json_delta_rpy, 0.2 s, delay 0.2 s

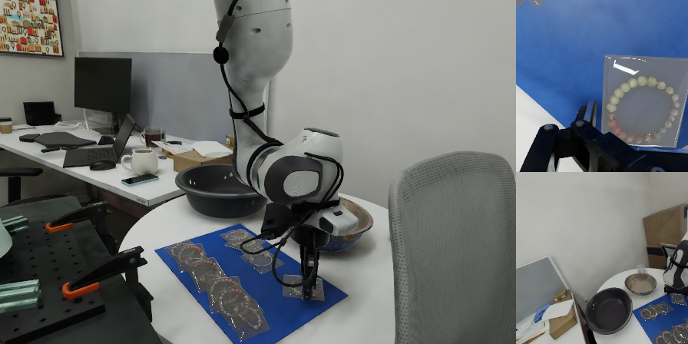R 547 -173 9, 0 0 -100, 72 69 0, 88. Camera 82 -538 447, 62 73 -30, 77 -63 5

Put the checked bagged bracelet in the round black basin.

{"arm": {"position": {"x": -0.4, "y": 0.0, "z": -0.2}, "rotation": {"roll": 0.0, "pitch": -0.2, "yaw": 0.1}, "grip": 0.54}}
